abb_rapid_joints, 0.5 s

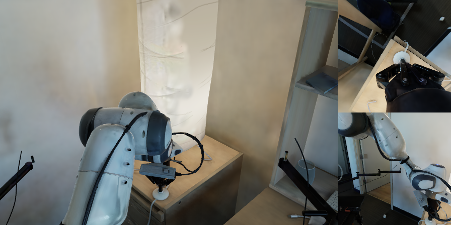R joints 2 50 -2 -94 2 144 0, 678 15 41, 0 0 -100, 2 100 0, 0. Camera -319 -217 986, 85 17 -49, 20 -98 0
MoveAbsJ [2.5,49.5,-1.5,-93.9,1.7,144.2,-0.2], vmax, fine, tool0;
g_MoveTo 0.0;

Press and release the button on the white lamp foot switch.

MoveAbsJ [2.5,49.7,-1.5,-93.7,1.7,144.2,-0.5], vmax, fine, tool0;
g_MoveTo 40.0;
